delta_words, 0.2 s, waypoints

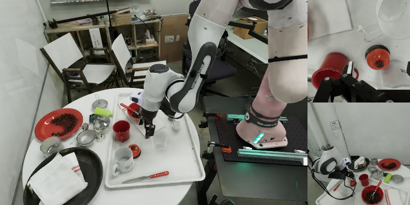R -50 650 520, -22 97 -7, 36 1 -93, 82. Camera 778, 0 67 75, 100 0 0

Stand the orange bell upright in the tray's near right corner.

R left 40 down 36 near 32 tipnear 1 ccw 5 tipleft 1 open 1
